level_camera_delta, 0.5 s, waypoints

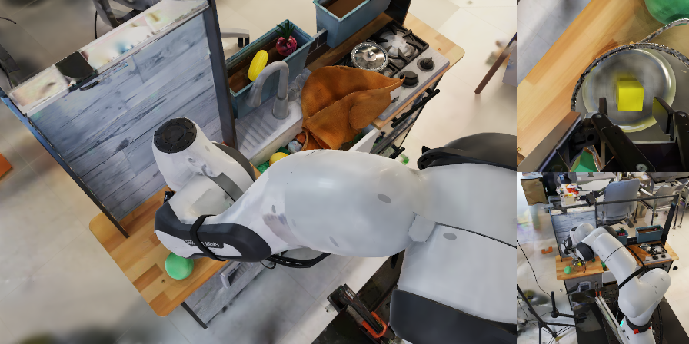R -127 887 339, 0 100 0, -100 0 4, 53. Camera 944, 0 89 45, 100 0 0

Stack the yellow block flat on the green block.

R496524501500502500499
